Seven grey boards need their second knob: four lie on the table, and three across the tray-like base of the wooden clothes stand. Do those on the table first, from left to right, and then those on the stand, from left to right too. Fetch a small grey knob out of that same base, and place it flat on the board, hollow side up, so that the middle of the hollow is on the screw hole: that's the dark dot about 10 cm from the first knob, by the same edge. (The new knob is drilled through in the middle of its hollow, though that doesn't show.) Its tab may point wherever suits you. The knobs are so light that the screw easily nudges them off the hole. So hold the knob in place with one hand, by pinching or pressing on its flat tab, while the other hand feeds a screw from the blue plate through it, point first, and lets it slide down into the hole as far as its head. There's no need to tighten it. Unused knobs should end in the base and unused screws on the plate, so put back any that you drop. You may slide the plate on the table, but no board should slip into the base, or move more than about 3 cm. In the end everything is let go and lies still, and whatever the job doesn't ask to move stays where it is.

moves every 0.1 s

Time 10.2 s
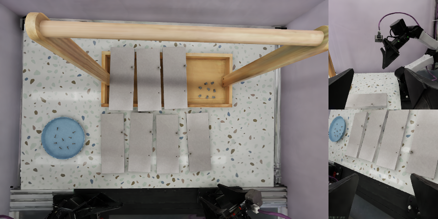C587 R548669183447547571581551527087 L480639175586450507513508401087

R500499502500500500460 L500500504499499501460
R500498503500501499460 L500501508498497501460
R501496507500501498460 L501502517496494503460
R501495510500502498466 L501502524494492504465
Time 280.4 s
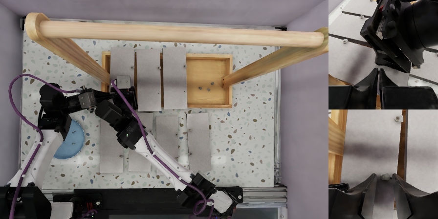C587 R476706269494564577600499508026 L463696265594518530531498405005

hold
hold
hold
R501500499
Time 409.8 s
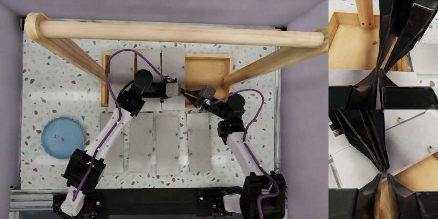C587 R533706268414525545547503588009 L531702269598521504505494400005

L501495500
L500496500
L500496500
L500496500
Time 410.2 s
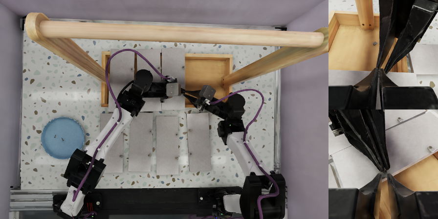C587 R533706268414525545547503588009 L531701269598520504505495400005

L500497500
L500497500
L500497500
L500498500
hold
L499499500
L499501499
L499502499
L499503499
L499504499
L499505498
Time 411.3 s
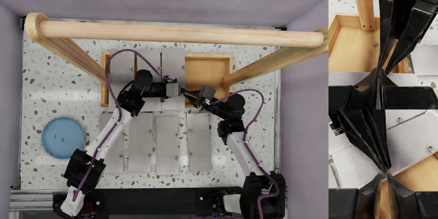C587 R533706268414525545547503588009 L531701269598519504505496400005

L499506498
L498506498
L498506498
L498506498
L498506498
L498506498
L498506498
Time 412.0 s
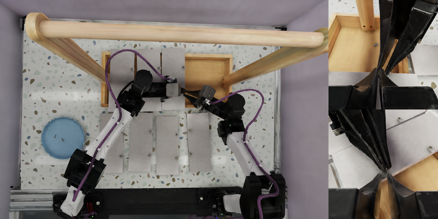C587 R533706268414525545547503588009 L531701269598519504505496400005

L499505498
L499503499
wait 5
L500501500
L500503500
L500504500
L500505500
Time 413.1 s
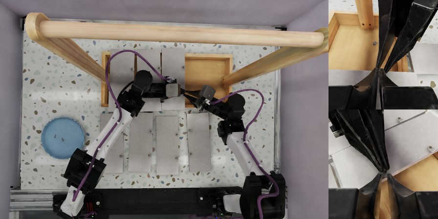C587 R533706268414525545547503588009 L531702269598520504505496400005

L500506500
L500507500
L500507500
L500507500
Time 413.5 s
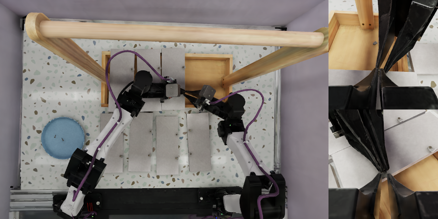C587 R533706268414525545547503588009 L531702269598520504505496400005

L500506500
L500506500
L500506500
L500506500
L500506500
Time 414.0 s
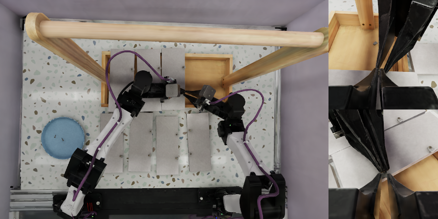C587 R533706268414525545547503588009 L531702269598519504505496400005

L500506500
L500504500
hold
hold
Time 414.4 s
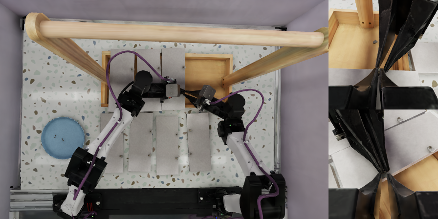C587 R533706268414525545547503588009 L531704269598520504505496400005

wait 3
L500500500500500500514
L500500500500500500510
L500500500500500500509
L501500498
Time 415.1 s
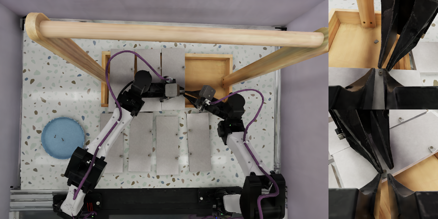C587 R533706268414525544547503588009 L531704269598520504505496400015

L502500498
L502500498
L501500498
L501500498
L501498498
L501496498
L498493499
L494490500
L491489499
L489488499
L487487499
L486485498
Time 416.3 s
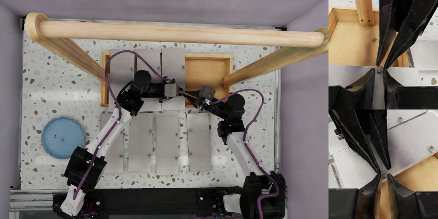C587 R533706268414525544547503588009 L530705268598520503504494400015

L485481500
L484480501
L485480503
L488480504502497500500
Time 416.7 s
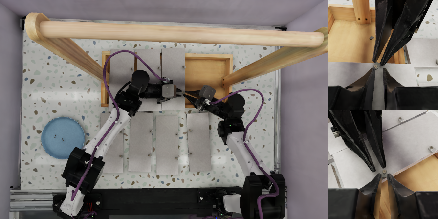C587 R533706268414525545547503588009 L528705267598520501502493400015

L490480505503497500500
L491480505503497500500
L492480505503497500500
L492480505503497500500
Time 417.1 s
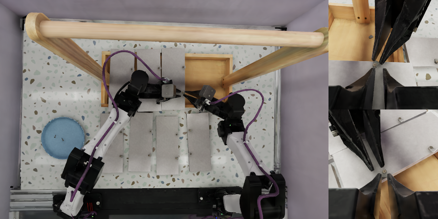C587 R533706268414525545547503588009 L527704267598521501503492400015

L493480506504497499500
L495483507504498499500
L498490505503498499500
L500499504
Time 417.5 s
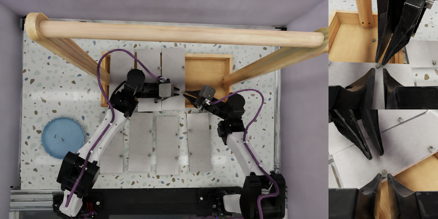C587 R533706268414525545547503588009 L525699268598520503504495400015

L502503502
L502503501
L502503501
L502502500
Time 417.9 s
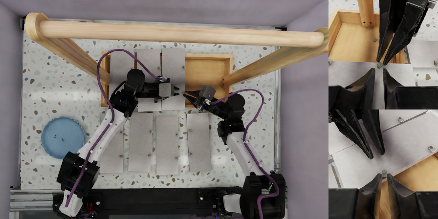C587 R533706268414525545547503588009 L525699269598520504505495400015

L501502500
L501502500
L501502501
L501503501
L500503500
L500503500
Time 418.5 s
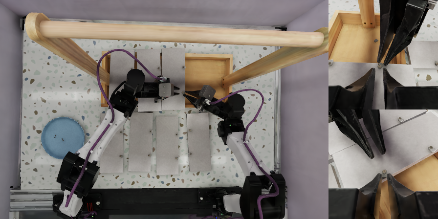C587 R533706268414525545547503588009 L525699269598519504505496400015

L500503500
L500504500
R500500499500500500514 L500504500
R500500499500500500514 L500503500
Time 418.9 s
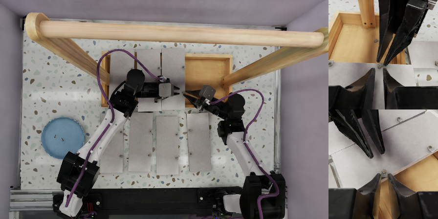C587 R533706268415525545548503588016 L525698269598519504505496400015

R500500499500500500511 L500503499
L500503500
L500503499
L500503499
L500503499
